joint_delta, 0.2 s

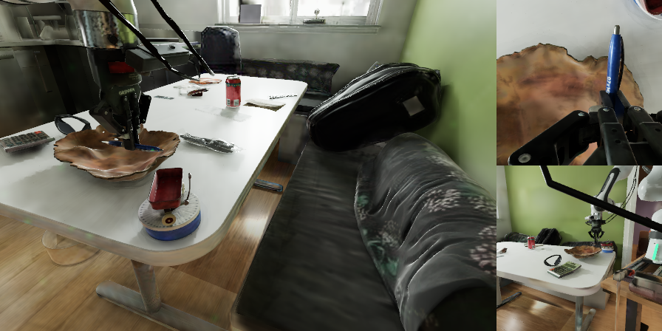R joints -53 14 43 -145 -19 154 -110, 445 -60 102, -3 0 -100, -91 -42 2, 10. Camera 263 -514 307, 66 56 -50, 65 -76 3

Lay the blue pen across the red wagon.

R371472537514541468205490
